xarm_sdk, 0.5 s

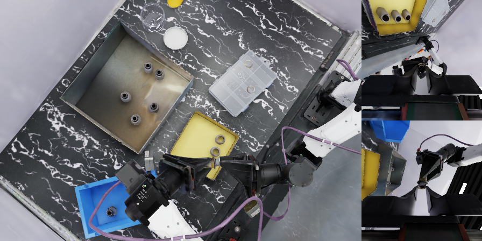R 179 102 226, 78 63 -1, -24 30 92, 27. L 220 132 233, -18 -75 -64, 52 -62 58, 25. Camera 274 166 1027, 8 -11 -99, -80 -59 0
right.set_servo_cartesian([179.4, 102.3, 225.5, 90.4, 22.7, 129.3])
right.set_gripper_position(250)
left.set_servo_cartesian([219.7, 132.2, 232.7, 137.5, 30.1, 15.5])
left.set_gripper_position(231)

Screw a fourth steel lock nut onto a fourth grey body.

right.set_servo_cartesian([181.9, 105.5, 231.1, 85.6, 23.4, 129.3])
right.set_gripper_position(0)
left.set_servo_cartesian([217.8, 131.3, 233.9, 137.2, 30.8, 15.3])
left.set_gripper_position(0)
